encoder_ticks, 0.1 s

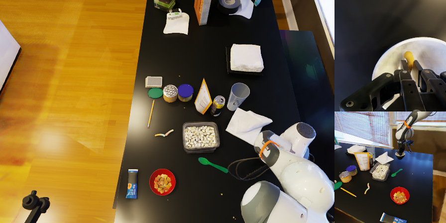R joints -28 50 6 -93 -9 142 -12, 625 -265 40, -1 -2 -100, 8 100 -2, 11. Camera 183 132 1138, 44 13 -89, 29 -96 0
1728,2612,2115,987,1944,3667,1911,11

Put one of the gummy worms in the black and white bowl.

1719,2626,2125,1001,1949,3668,1891,0
